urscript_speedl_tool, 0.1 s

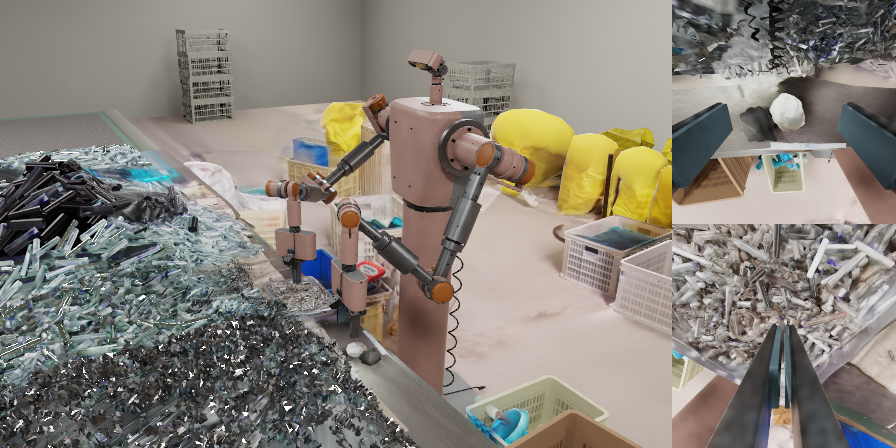R -125 822 1739, 3 99 -12, -84 9 54, 2. L 30 769 1350, -1 100 0, -38 0 92, 78. Camera 844, 0 34 94, 100 0 0

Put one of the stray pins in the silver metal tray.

speedl(in_tool([0.012, -0.004, -0.012, -0.01, 0.08, 0.01]), a=5) # right
rq_move(255) # right
speedl(in_tool([0.000, 0.000, 0.000, 0.00, 0.00, 0.00]), a=5) # left
rq_move(0) # left
